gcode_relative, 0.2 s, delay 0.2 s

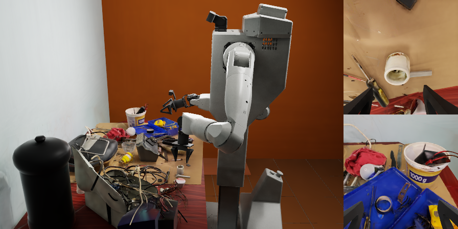R 453 -255 185, 94 -2 -33, -1 -100 3, 89. L 270 244 73, 5 21 -98, -97 23 0, 59. Camera 90 1793 901, 14 -93 -34, -99 -15 0

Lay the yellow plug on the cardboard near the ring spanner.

T2 G91 G1 X9.0 Y-0.7 Z1.8 A-1.0 B0.3 C0.0 S76.2
